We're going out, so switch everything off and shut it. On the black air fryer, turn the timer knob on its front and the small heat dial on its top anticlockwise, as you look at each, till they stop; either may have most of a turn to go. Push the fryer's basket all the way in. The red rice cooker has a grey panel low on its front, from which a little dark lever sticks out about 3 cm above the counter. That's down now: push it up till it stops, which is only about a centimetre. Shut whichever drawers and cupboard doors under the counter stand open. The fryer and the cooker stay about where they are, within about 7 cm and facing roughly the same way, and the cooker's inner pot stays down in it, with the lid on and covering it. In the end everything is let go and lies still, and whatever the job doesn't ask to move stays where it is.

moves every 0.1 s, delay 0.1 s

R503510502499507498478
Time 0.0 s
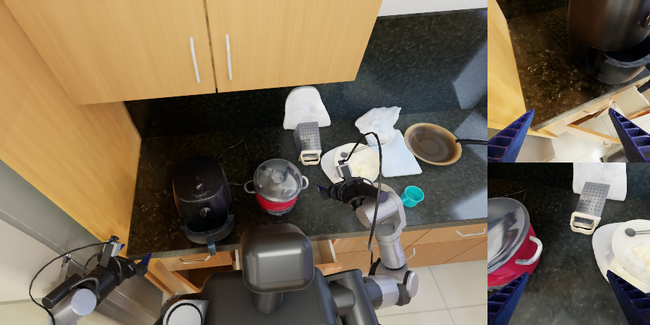C555 R577752398473559576594500534104e611752305 L400752336526558577595499468104e408711222

R507520503498514496478
R508539505499517495460
R511552509502518496460e484523478
R499554502505512500460e480527464
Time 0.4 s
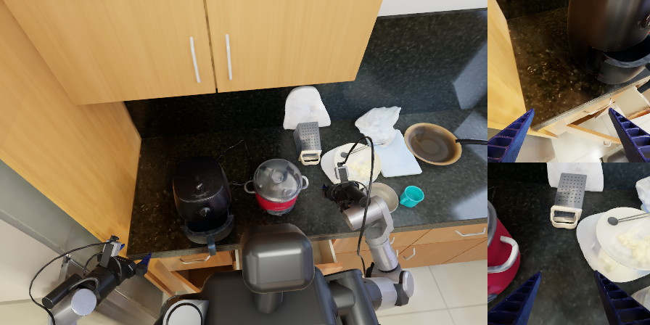C555 R582762402494559580599494512062e608756302 L400752336526558577595499468104e408711222

R489548494507505501460
R472541482507499503461
R460536474508496504476
R452528469507494504500
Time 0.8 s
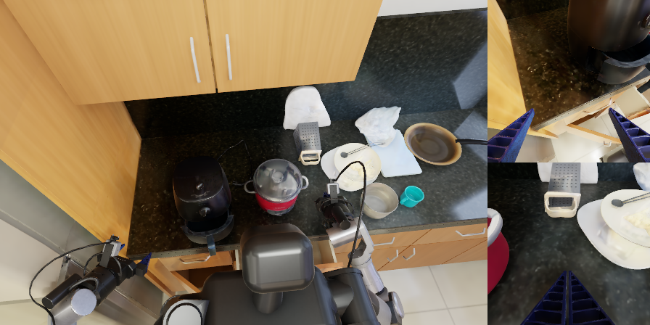C555 R576779398498550587600495505003e599766284 L400752336526558577595499468104e408711222

R450524467505493504500
R453516471504493504500
R458513474503494503500
R454510474503493502500
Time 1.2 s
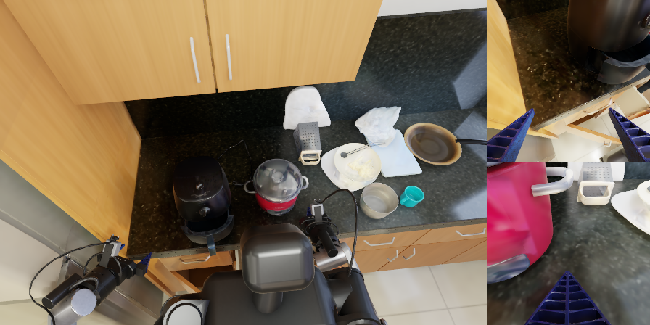C555 R558787386488543590599499514000e589768264 L400752336526558577595499468104e408711222

R448511471503491502500
R450510475502490502500
R455510481501490501500
R469509492500492500500
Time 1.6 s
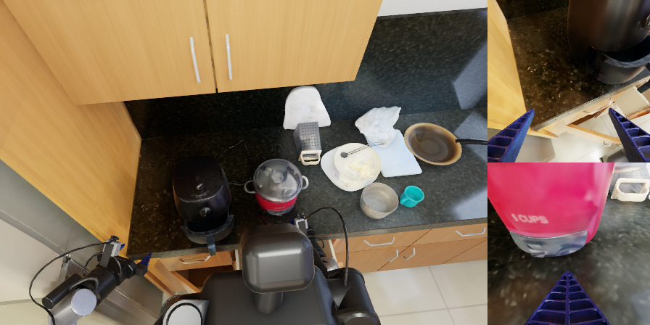C555 R539791376476538589597501526000e583766254 L400752336526558577595499468104e408711222

R481508500499493499500e514502514
R492503503500496499500e514502513
R498501501
hold
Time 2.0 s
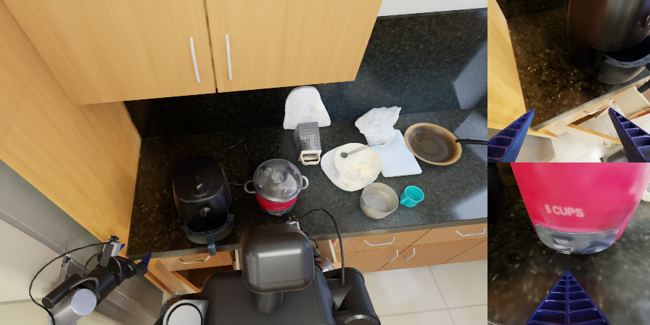C555 R532793375469539587594500533000e585767257 L400752336526558577595499468104e408711222

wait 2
R494502507
R489503513
R491501510
R496500509
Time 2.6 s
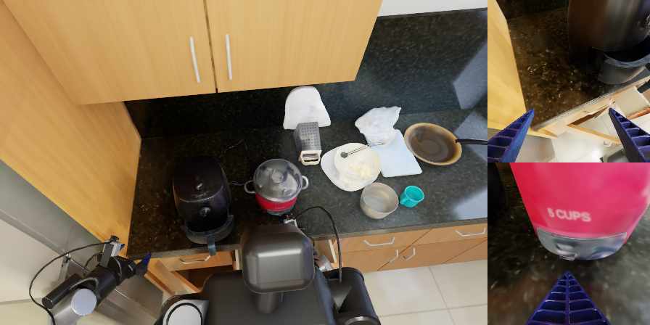C555 R529793378469538587594500533000e583769260 L400752336526558577595499468104e408711222

R498501511
R499500509e506503515
R501496504e509501510
R500492500
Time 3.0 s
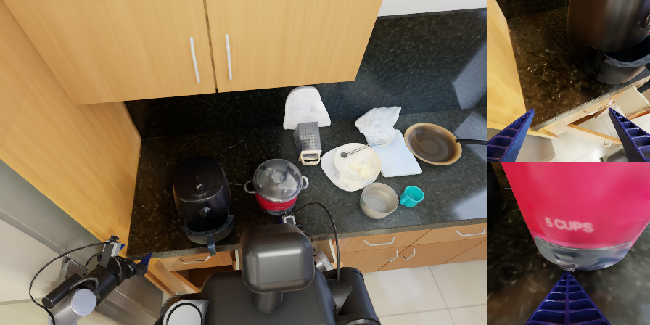C555 R528793381469539587594500533000e583770264 L400752336526558577595499468104e408711222

R499487500
R499487500
R499490501
R500494501
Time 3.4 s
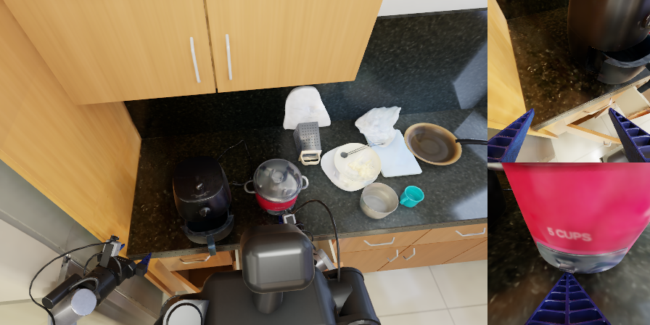C555 R528790381469539587594500533000e585770265 L400752336526558577595499468104e408711222

R500497501
R500497501
R500497501
R500498501
R500498501
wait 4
R502499495
R504500489
R506501483499500512500
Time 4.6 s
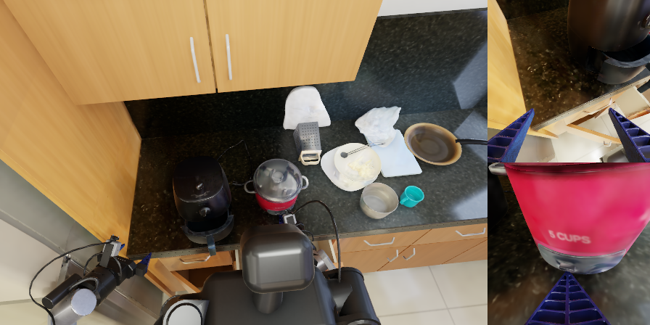C555 R529788379469538587594500533000e588768263 L400752336526558577595499468104e408711222

R508503480497499524500
R519506477494500530500
R524507476492500532500
R534508469489500531500
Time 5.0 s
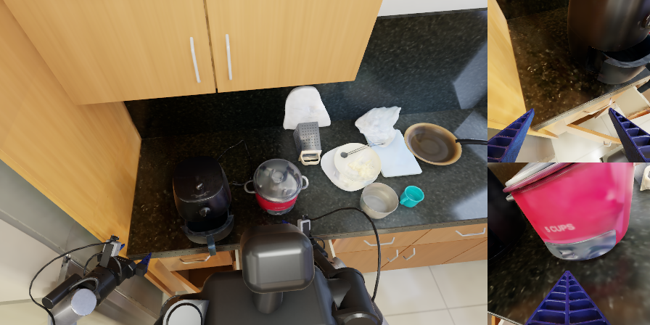C555 R532786372455528585587536534000e599758257 L400752336526558577595499468104e408711222

R540508463486499530500
R544510458484500525500
R546512456482500522500
R544515453481501518500
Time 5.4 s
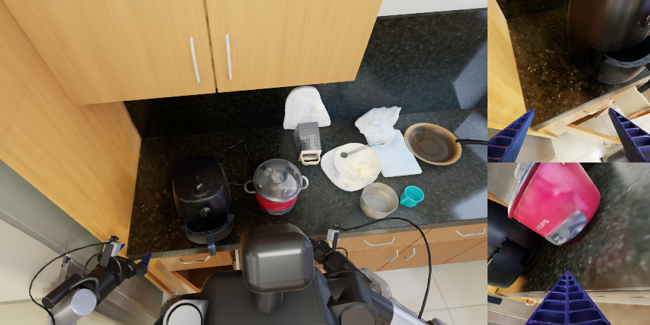C555 R550786357442522579559578522000e622728260 L400752336526558577595499468104e408711222

R543518452479501515500
R539522450476504512500
R537527450475506509500
R527535451472510508500
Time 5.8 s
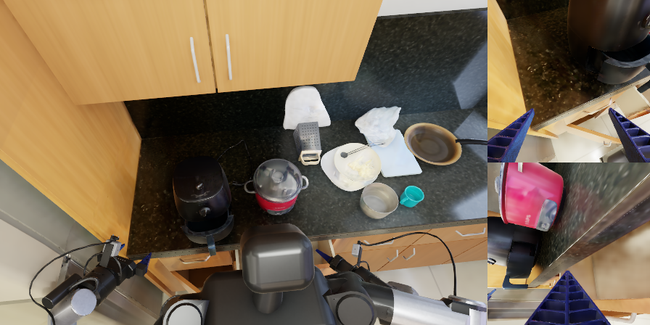C555 R564791341440532574544590497000e629709268 L400752336526558577595499468104e408711222

R520543452470513506500
R503549462470518505500
R490552472471521504500
R482543487478521507500
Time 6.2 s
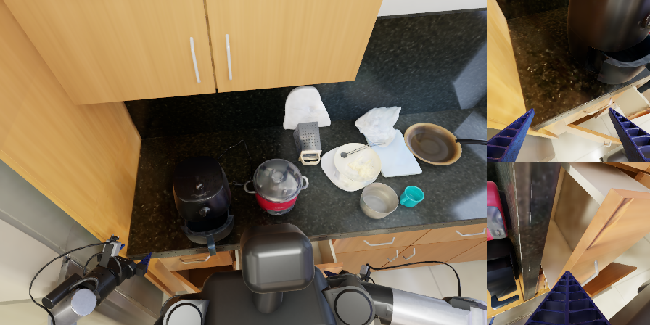C555 R570809326453557567532582453000e627707264 L400752336526558577595499468104e408711222

R483535498484521508500
R490522502490515506500
R497511503494509505500e487515485
R501506500497504502500e497505498
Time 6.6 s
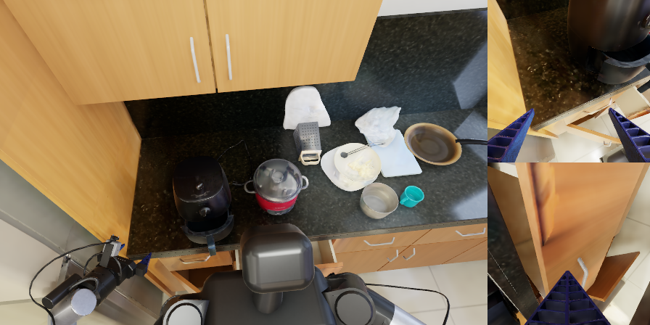C555 R564820325464567565511572432000e619720248 L400752336526558577595499468104e408711222

R501504497
R501504495
R501503496
R501503495
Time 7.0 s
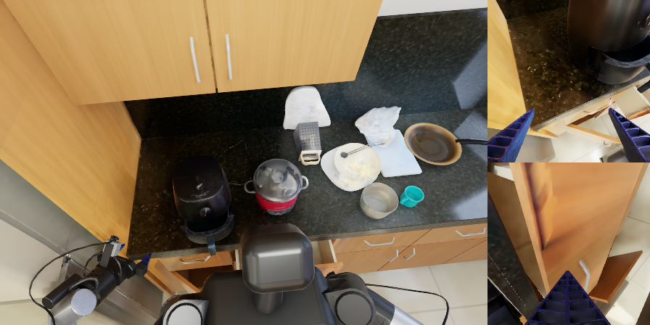C555 R564821326464567565509572431000e618721247 L400752336526558577595499468104e408711222

R501504495
R501503496
R501502498
hold
hold
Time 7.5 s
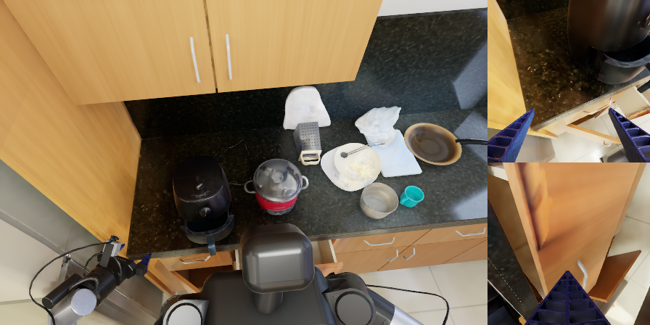C555 R564822325465568565509571430000e618722247 L400752336526558577595499468104e408711222

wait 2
R499502505
R499503511
R500502517
R501502517
R500502520501501500500
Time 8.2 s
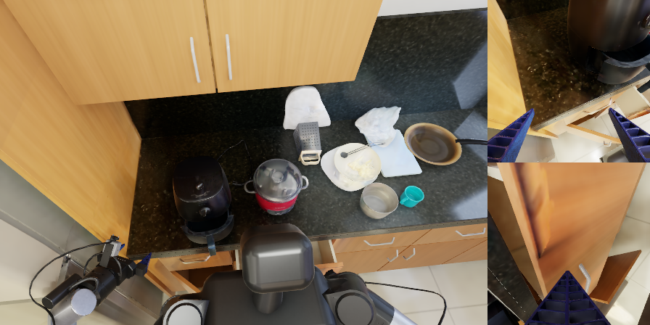C555 R563823329464568564508571430000e615727245 L400752336526558577595499468104e408711222

R500501523502502500500
R501497529504503500500
R501496532504504501500
R501496532504505501500
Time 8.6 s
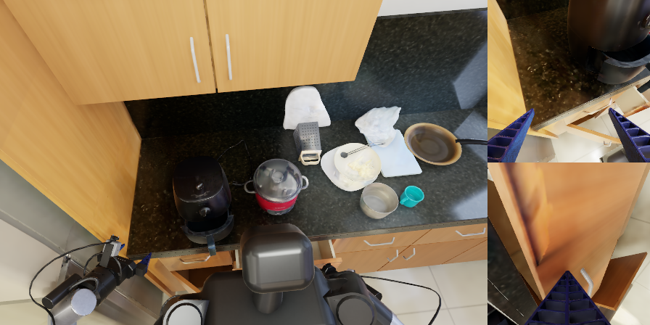C555 R562824337466567566505571430000e609736243 L400752336526558577595499468104e408711222

R501496531504505500500
R501497530504504500500
R500497530504504501500
R500497530503504501500
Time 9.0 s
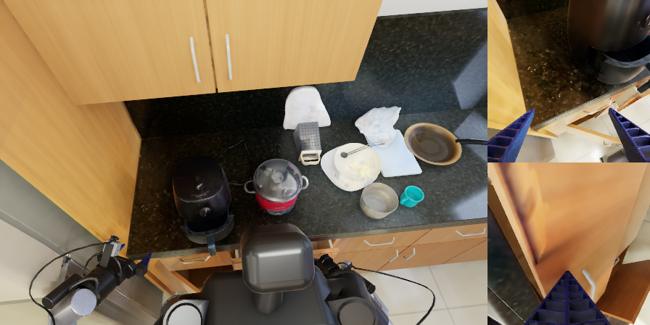C555 R562824348469564570501574432000e602746243 L400752336526558577595499468104e408711222

R501497530503504501500
R501496522503503500500
R501497514e491510504
R500498508
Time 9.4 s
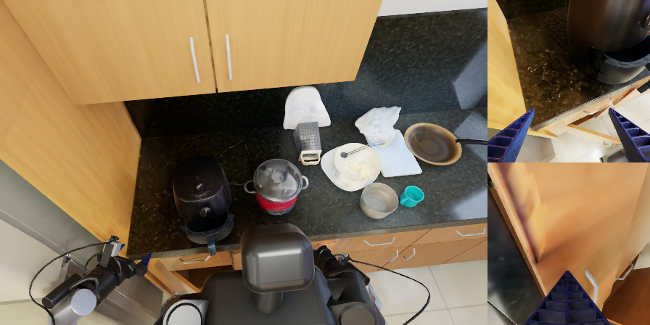C555 R561824356471563572498575434000e597753245 L400752336526558577595499468103e408711222

R501498507
R501498508
R501498509
R501498509
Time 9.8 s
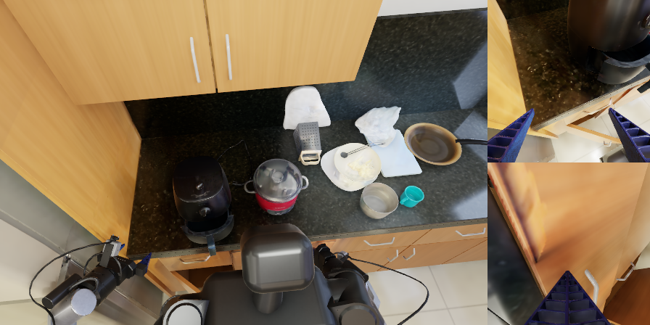C555 R561824358471563572498575434000e596754246 L400752336526558577595499468103e408711222

R501498509
R501498509
R501498508
R501498506
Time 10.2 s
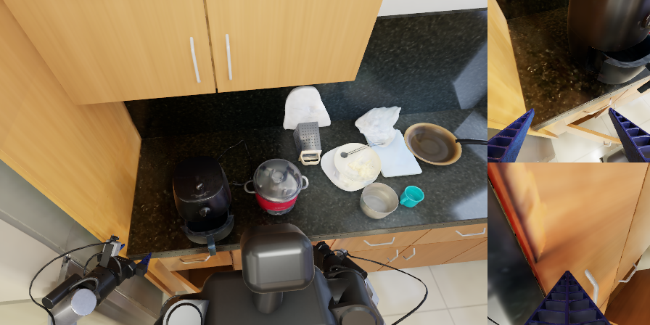C555 R561825360471563572498575433000e596756248 L400752336526558577595499468103e408711222

R501497506
R501496505
R502495505
R502495505
R501495505
R501495505
R501495505
R501495505
R501495505
R501495505
R501495505
R501495505
R505495495502500500514 L503512500499496496492
R508495485502500500505 L506524500498492492492
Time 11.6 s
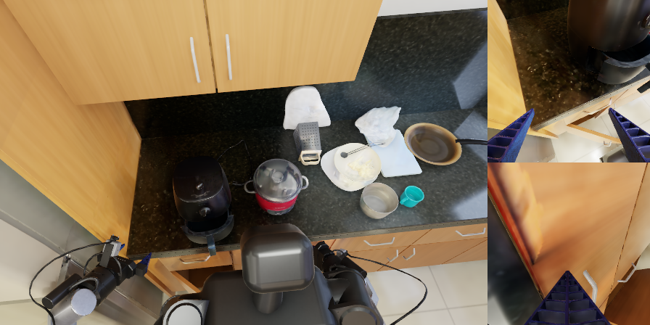C555 R561824360471562572497575434003e597753247 L400753336526557578596498471101e409711222

R512499466500500499540 L512542498496487486480
R513502452499500500539 L515554497496484482484
R510502461499500500540 L517560493494484480475e507515496
R505503476498499500524 L516559492493485480483
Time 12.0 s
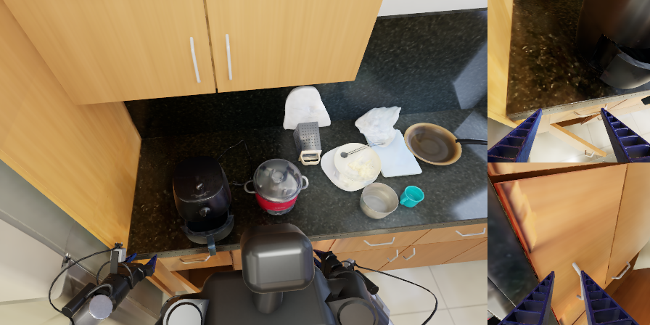C555 R567823348471561574497576435043e604743243 L404770335522556580597478489078e411714220

R500502490499499500511 L513553493494487484478
R499502495e499498498 L510548493494488486487
R499501498 L511551491493488486475
L512556489491488485482
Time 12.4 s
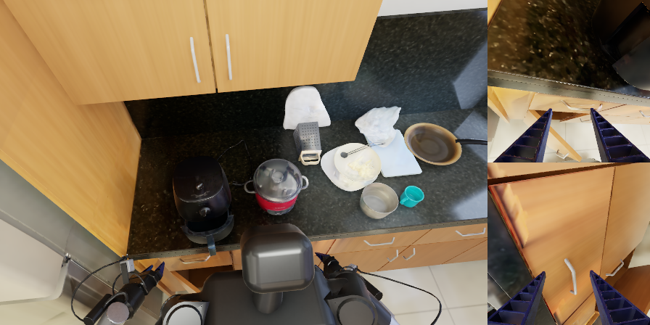C555 R567823344471562573498576435060e608738243 L409791333520558579589456510050e411720221

L512559486490489484471
L511559486490490485480
L510560485488489486477
L511559485487490487487
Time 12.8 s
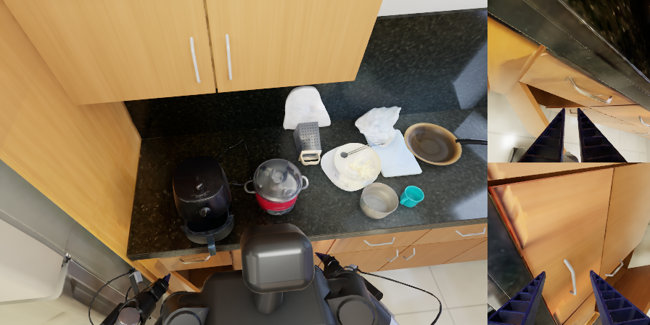C555 R568823344471562573498575434060e608738243 L414815327521563574574440530015e410729225

L510553486488492490489
L508547487489494491500
L509550486487493491500
L511556485485492490500
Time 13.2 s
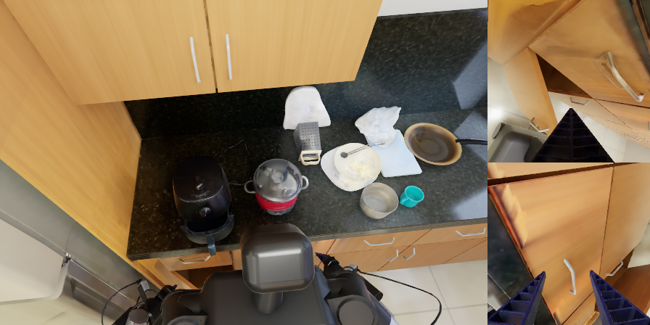C555 R567823344471562572498575434060e608738243 L418836322524572566559436549000e407737232

L512559485484493490500
L512560486483492490500
L513560489482490491500
L514560491481489491500
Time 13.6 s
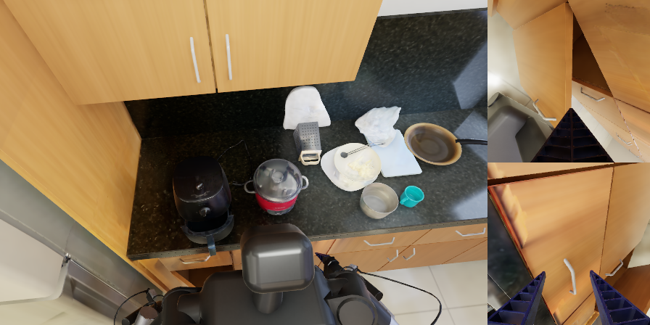C555 R567823344471562573498575434060e608738243 L423860316528581551542442570000e406748243

L512551497483487490500
L510543502484485489500
L504527504490488492500
L501514504495492495500
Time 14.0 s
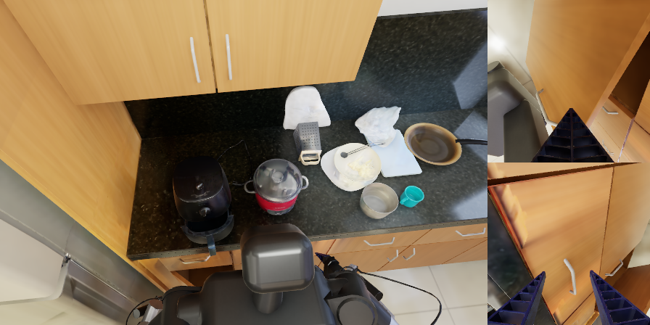C555 R567823344471562573498575434060e608738243 L428879315533586538518455587000e409760257

L498505501498496498500
L499501502
hold
hold
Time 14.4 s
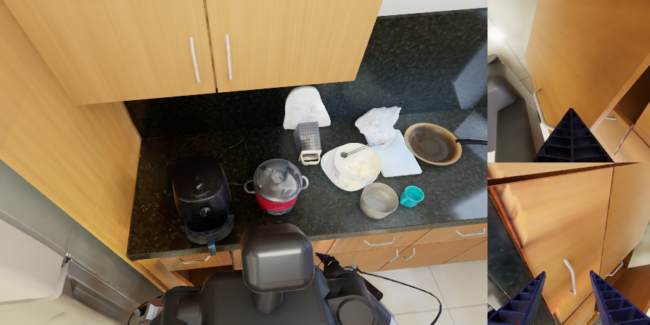C555 R567823344471562573498575434060e608738243 L428881316534586537512457589000e412763260

L504503507
L509506513
L512505514501499499500
L510502511
L511500515503496498500
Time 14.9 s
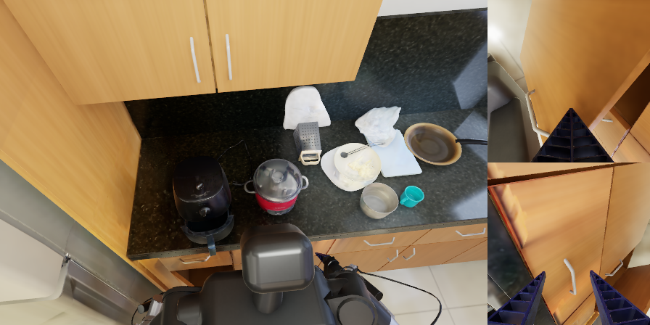C555 R567823344471562573498575434060e608738243 L431883321534586538510456589000e414765263

L514500522504494497500
L517500529505491496500
L515499532506490496500
L512499534507489495500
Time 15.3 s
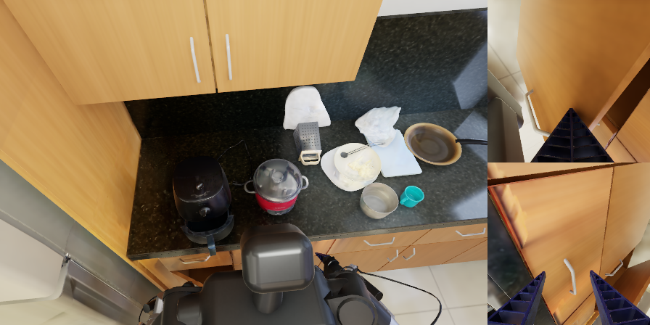C555 R567823344471562573498575434060e608738243 L437883331533582547499450587000e419769265

L510499535507489495500
L507499536507489496500
L504499536507490497500
L501499526504493498500
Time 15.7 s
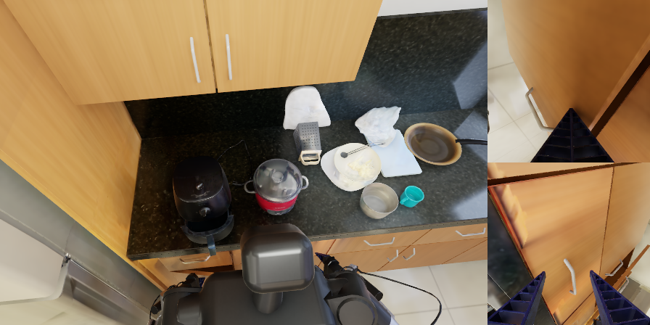C555 R567823344471562573498575434060e608738243 L440883342530575558485443581000e427773270

L499499516502496498500
L499500510502498499500
L500500510501498500500
L500499508
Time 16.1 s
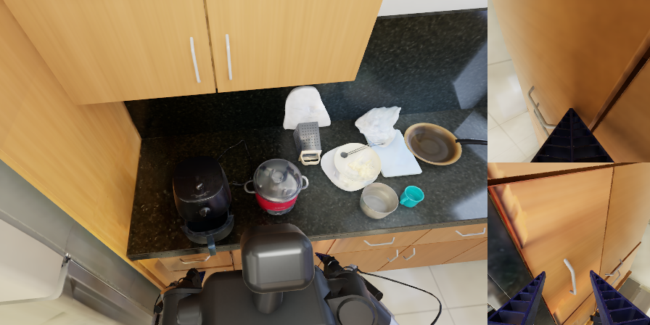C555 R567823344471562573498575434060e608738243 L440883349528573563480441578000e430775275

L500499505
L500498504
L500498504
L500498504
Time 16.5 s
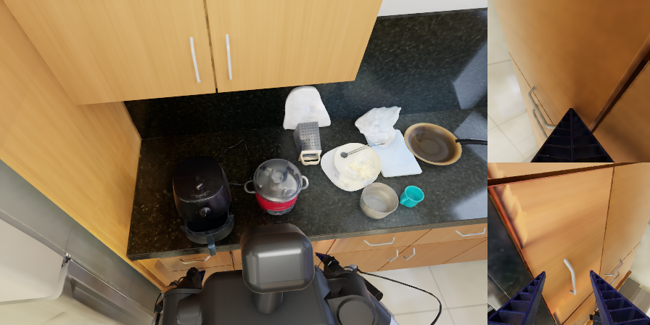C555 R567823344471562573498575434060e608738243 L439884349528573562479441578000e431775274

L501498504
L501498504
L500498503
L500498503
L500498503
L500498503
L500498503
L500498503
L500494498505504504500
L499490492509508508500
L498473481515513513500
L496459471518518517500
L495450469517518517500
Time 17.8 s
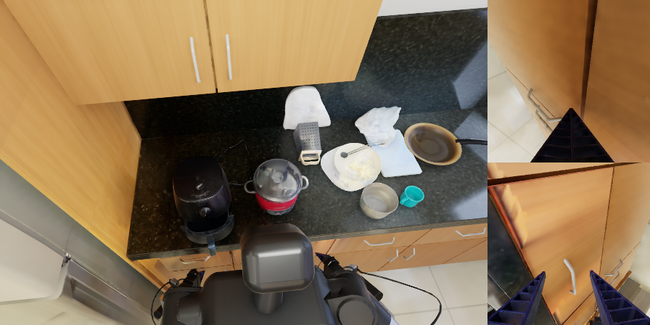C555 R567823344471562573498575434060e608738243 L439873344527565571507425566000e431772260

L496444475517517516500
L499442479516516515500
L499442481515515514500
L501441486515515513500
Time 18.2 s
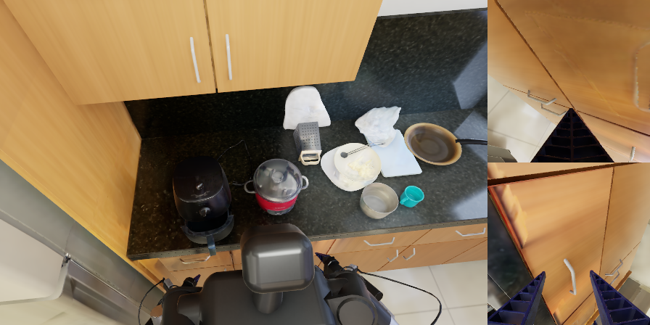C555 R567823344471562573498575434060e608738243 L439849337531554578538418542000e429763239

L501441488515514513500
L503441492515514513500
L504441494514514513500
L506441497514514514500
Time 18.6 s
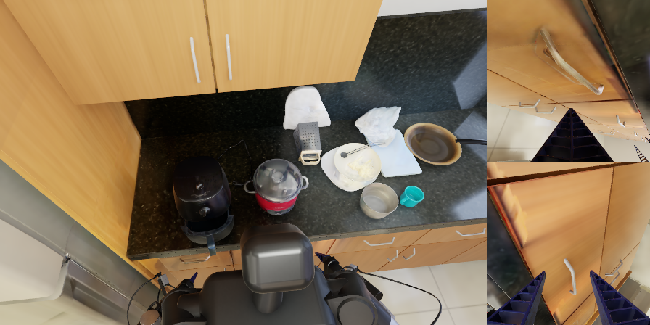C555 R567823344471562573498575434060e608738243 L440827334537545581558420517000e429755229

L508441499515514514500
L510441503515514514500
L510443506515514514500
L514444510515516515500e493494499
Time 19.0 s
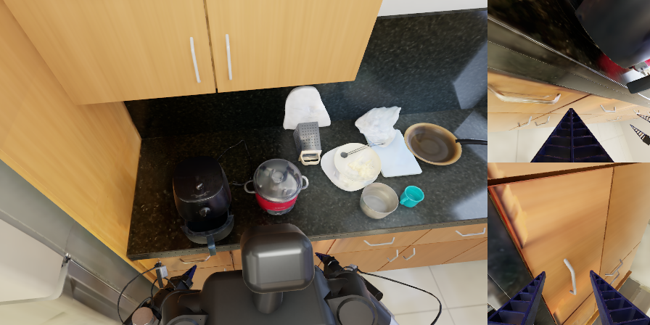C555 R567823344471562573498575434060e608738243 L443802336545536582574434488000e427747223

L516445513515517516500e490498504
L517455516514517517500
L517466515512517518500
L512482509507512513500
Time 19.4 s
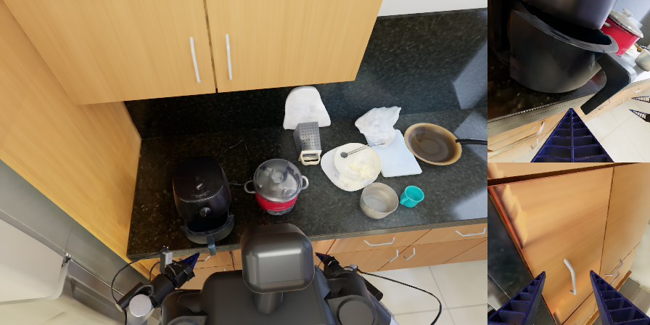C555 R567823344471562573498575434060e608738243 L450782342557533576580458458000e421745225

L507494504504508508500
L502501501501503503500e499505505
L500502499e503505501
L499502499
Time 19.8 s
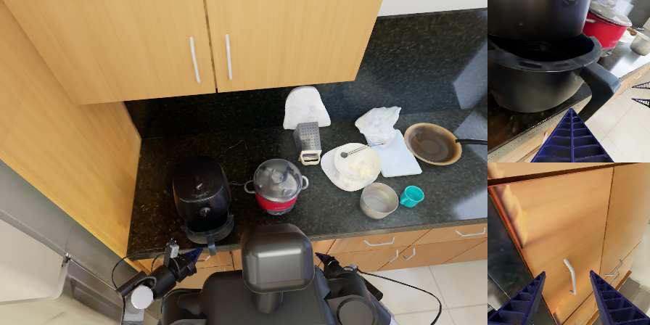C555 R567823344471562573498575434060e608738243 L453778344561534572579468448000e416745229

L499502499
L499503499
L499503499
L499502499
L499502499
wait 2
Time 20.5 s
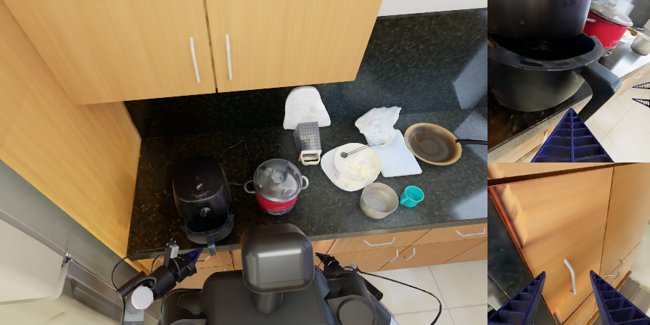C555 R567823344471562573498575434060e608738243 L452779344560535572580468448000e416746229

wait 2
L501500507
L502499515
L502497520
L502498521
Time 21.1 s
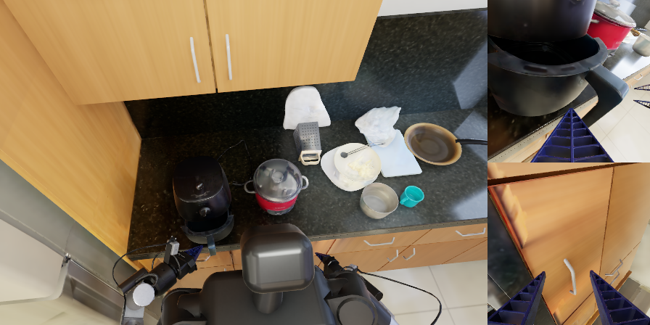C555 R567823344471562573498575434060e608738243 L452779347560535572580468449000e414747232

L500499524
L499498527
L496497530
L496498530
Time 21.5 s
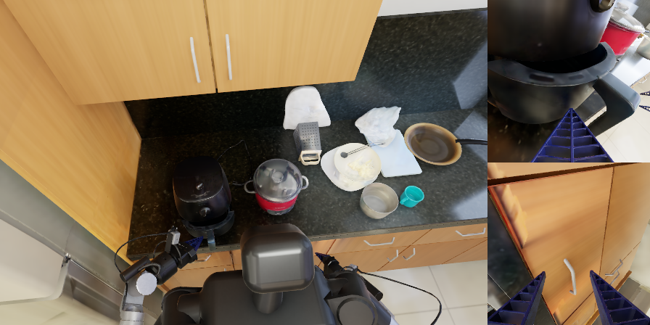C555 R567823344471562573498575434060e608738243 L452779358561535571579468449000e408750242

L497498523
L499498515
L500498511
L499498511
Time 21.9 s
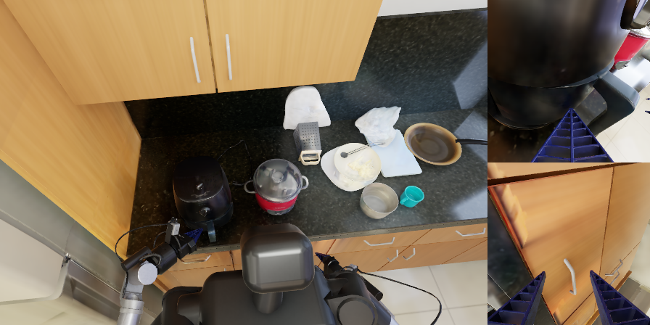C555 R567823344471562573498575434060e608738243 L451779364561535571579468449000e405752249

L499498508
L499498505
L498497504
L498497504
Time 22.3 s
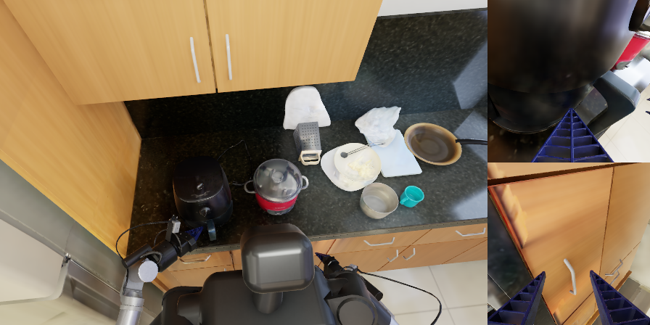C555 R567823344471562573498575434060e608738243 L451779365561536571579467448000e404751249

L498497504
L498497504
L498497504
L498497504
L498497504
L498497504
L498497504
L498497504
L498497504
L493493494
L488490483
L486476473493503506520
L485462470486506510520
L490447479488506514529
